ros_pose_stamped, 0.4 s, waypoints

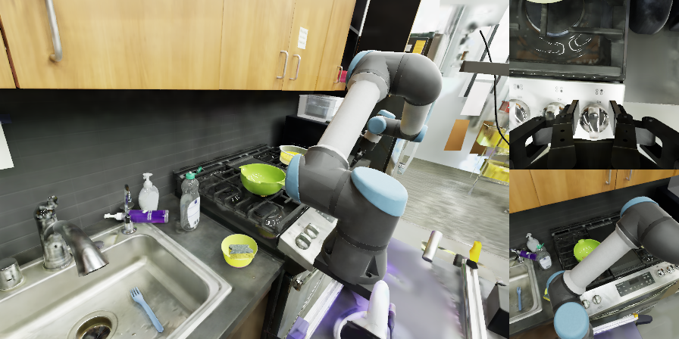R 226 -743 300, 27 3 -96, 11 -99 0, 33. Camera -53 525 708, 54 -74 -40, -77 -63 12
pose: {position: {x: 0.2262, y: -0.7434, z: 0.3002}, orientation: {x: -0.989, y: -0.056, z: -0.137, w: 0.009}}
gripper: {position: 0.0329}

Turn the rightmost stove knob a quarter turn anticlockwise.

pose: {position: {x: 0.1780, y: -0.7477, z: 0.2772}, orientation: {x: -0.987, y: -0.062, z: -0.150, w: -0.002}}
gripper: {position: 0.0327}
